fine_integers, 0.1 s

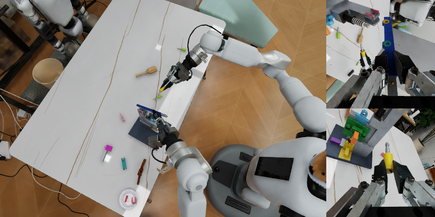R 618 -163 189, 42 81 -41, 80 -11 60, 15. L 580 -2 311, 70 -57 -43, 49 -4 87, 16. Camera 450 205 1100, 13 -28 -95, -91 -41 0
61831,-16250,18881,-15341,-19504,-15683,1531,58046,-218,31121,16916,11250,3854,1609

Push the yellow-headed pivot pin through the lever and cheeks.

63743,-12433,22740,-14246,-20291,-16663,0,58046,-218,31121,16912,11265,3840,0
